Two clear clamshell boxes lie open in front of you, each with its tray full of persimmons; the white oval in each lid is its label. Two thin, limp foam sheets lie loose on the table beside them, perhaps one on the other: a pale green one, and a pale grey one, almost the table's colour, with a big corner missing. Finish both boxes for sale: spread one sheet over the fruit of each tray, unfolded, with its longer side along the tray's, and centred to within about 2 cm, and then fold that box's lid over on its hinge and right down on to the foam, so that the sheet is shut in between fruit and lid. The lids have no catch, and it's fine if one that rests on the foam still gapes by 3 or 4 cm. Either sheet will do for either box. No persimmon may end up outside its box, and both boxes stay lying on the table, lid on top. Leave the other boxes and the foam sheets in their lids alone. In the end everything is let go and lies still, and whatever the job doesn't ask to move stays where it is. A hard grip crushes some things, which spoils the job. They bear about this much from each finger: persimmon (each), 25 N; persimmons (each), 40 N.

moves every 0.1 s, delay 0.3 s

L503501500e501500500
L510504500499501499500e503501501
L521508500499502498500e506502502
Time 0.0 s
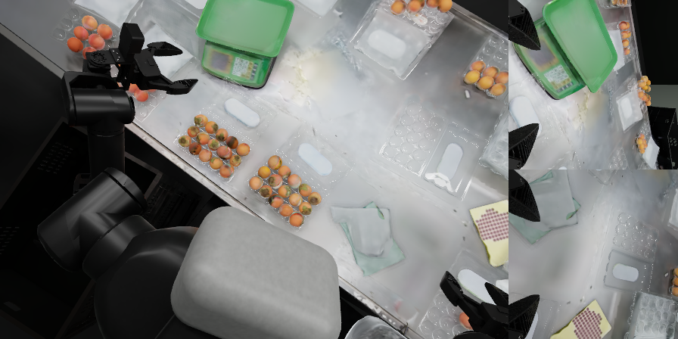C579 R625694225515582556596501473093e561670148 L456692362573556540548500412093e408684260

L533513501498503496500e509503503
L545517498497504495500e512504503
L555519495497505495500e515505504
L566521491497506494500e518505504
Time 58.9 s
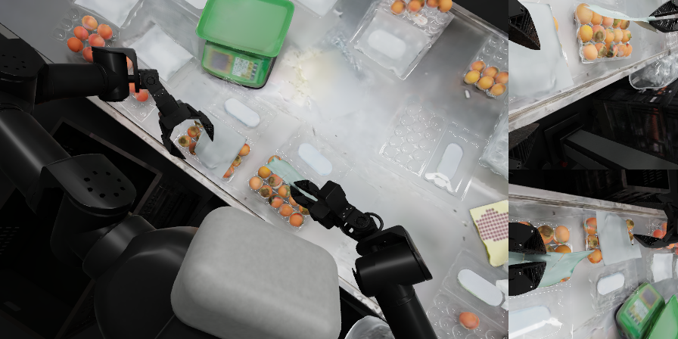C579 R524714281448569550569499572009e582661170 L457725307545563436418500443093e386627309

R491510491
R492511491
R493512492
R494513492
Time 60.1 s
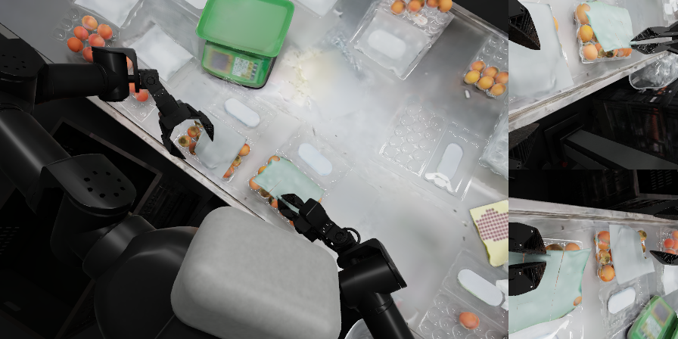C579 R516727273448569550569499572009e578664164 L457725307545563436418500443093e386627309

R496512496
R497512497
R498509496
R499505498
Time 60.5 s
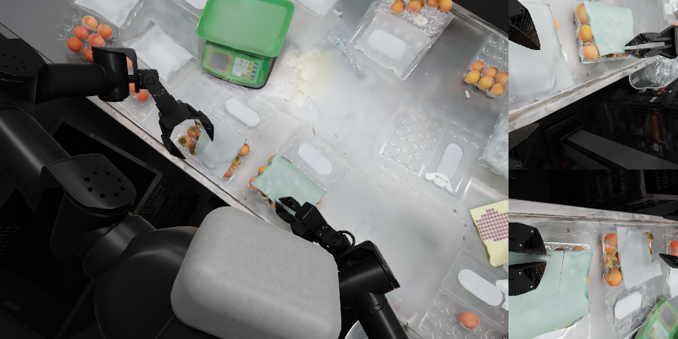C579 R515732272448569550569499572009e577664163 L457725307545563436418500443093e386627309

R499503499
R499502499500500500514
R499500499500500500514
R500495499499500500539
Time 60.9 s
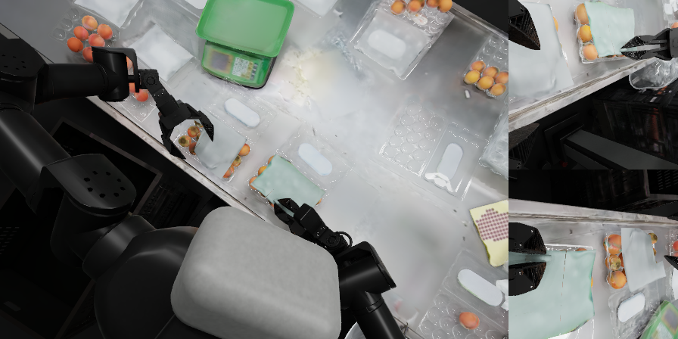C579 R514735271448569550569499572009e576665163 L457725307545563436418500443093e386627309

R500491499499500500533
R500485502501500500540
R501485501501500500540
R501484501500500500540
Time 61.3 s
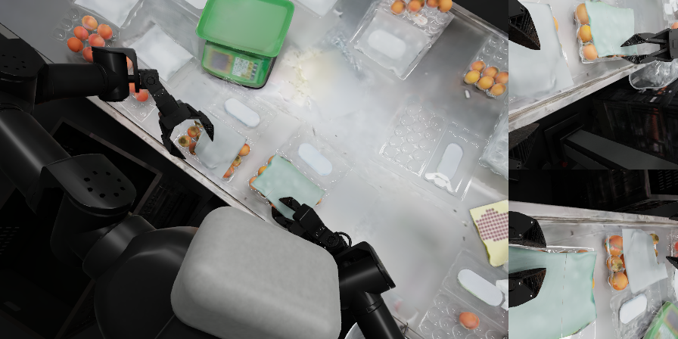C579 R514735271448570549569500572035e576665162 L457725307545563436418500443093e386627309

R502484501500500500526
R501483502501500500513
R501491501
R501496501
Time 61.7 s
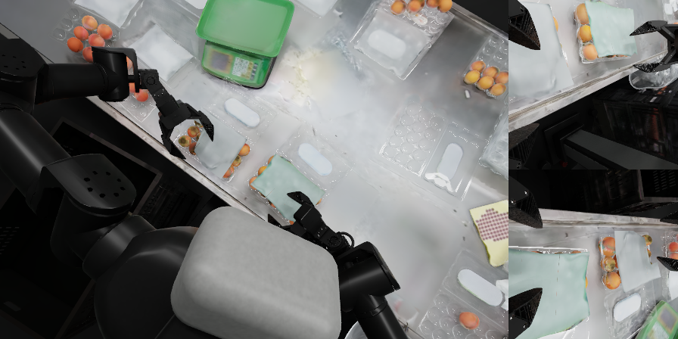C579 R514729271448570549569501572084e577664162 L457725307545563436418500443093e386627309

hold
hold
hold
hold
